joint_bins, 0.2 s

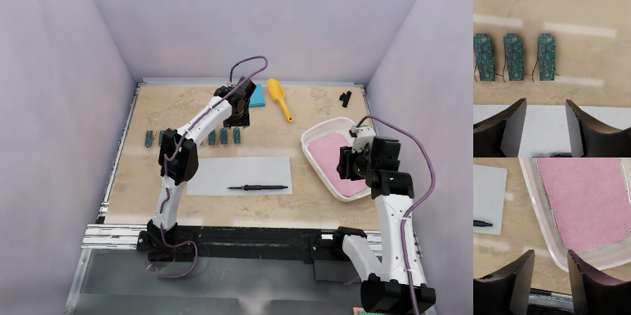R joints -6 49 54 -52 -12 -11, 229 -296 212, 68 13 -72, 19 -98 0, 39. L joints -31 127 119 -60 -15 -34, 440 71 127, 44 3 -90, 11 -99 2, 46. Camera -163 24 977, 47 4 -88, 5 -100 -2

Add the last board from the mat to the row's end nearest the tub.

128 128 128 128 128 128 116 128 129 129 127 128 128 133
